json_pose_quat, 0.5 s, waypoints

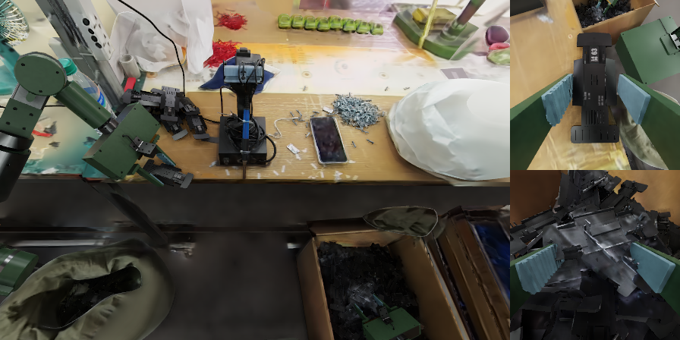R 275 -483 289, 68 19 -71, 27 -96 -1, 80. L 574 148 757, -18 -46 -87, -93 36 1, 53. Camera 262 -39 1267, 52 -6 -85, -6 -100 4
{"right": {"position": [0.275, -0.483, 0.289], "rotation": [0.054, -0.917, -0.124, -0.376], "gripper": 0.080}, "left": {"position": [0.574, 0.148, 0.757], "rotation": [0.214, 0.548, -0.796, 0.143], "gripper": 0.053}}

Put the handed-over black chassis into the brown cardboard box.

{"right": {"position": [0.299, -0.446, 0.384], "rotation": [0.095, -0.895, -0.231, -0.369]}, "left": {"position": [0.574, 0.147, 0.757], "gripper": 0.015}}
